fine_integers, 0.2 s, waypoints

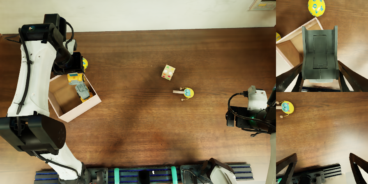R 193 -353 196, 26 -14 -96, -15 -98 10, 95. L 394 268 203, 11 3 -99, 10 -99 -2, 56. Camera 71 25 792, 36 -1 -93, -3 -100 0
19348,-35319,19573,29873,-2112,4144,9460,39411,26790,20280,-31044,-1559,-1756,5566

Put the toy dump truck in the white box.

19357,-35311,19584,29876,-2086,4152,9460,36406,30135,21367,-30190,-4543,-1793,1482
